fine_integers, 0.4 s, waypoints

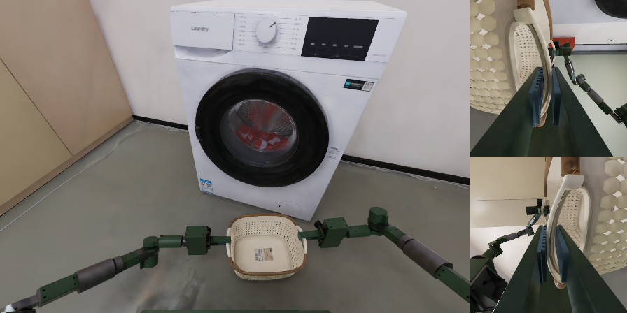R 498 -257 165, -5 99 -9, 0 -9 -100, 10. L 479 32 165, 6 -99 -10, -1 -10 100, 9. Base. Camera 139 -2 893, 75 1 -66, 0 -100 0
49758,-25713,16499,-16639,-363,380,976,47889,3239,16516,16664,362,550,894,0,0,0

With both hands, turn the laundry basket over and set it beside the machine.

48741,-26497,20672,-16482,-2429,-1813,0,46950,2467,20897,16647,-1703,2744,0,0,0,0
